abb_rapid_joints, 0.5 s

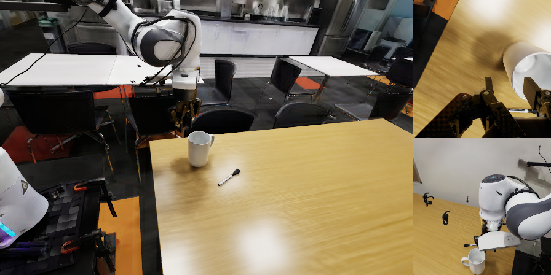R joints -13 3 24 -131 -3 134 75, 513 96 191, 1 -1 -100, 89 46 0, 42. Camera 350 -480 578, 33 74 -58, 94 -34 9
MoveAbsJ [-13.4,3.1,24.4,-131.1,-3.5,134.0,75.4], vmax, fine, tool0;
g_MoveTo 42.4;

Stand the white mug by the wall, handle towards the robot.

MoveAbsJ [-13.5,9.2,24.1,-127.7,-6.4,135.8,82.8], vmax, fine, tool0;
g_MoveTo 40.2;
